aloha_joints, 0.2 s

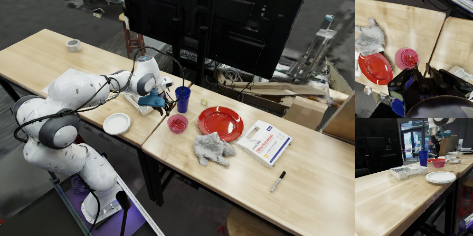R joints 5 -21 7 -140 -11 123 -11, 444 53 101, 11 -20 -97, -46 86 -23, 33. Camera -23 -547 959, 44 47 -76, 73 -68 0
[0.088, -0.368, 0.120, -2.443, -0.200, 2.141, -0.188, 0.38]

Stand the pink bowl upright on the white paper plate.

[0.088, -0.349, 0.111, -2.426, -0.202, 2.145, -0.220, 0.38]
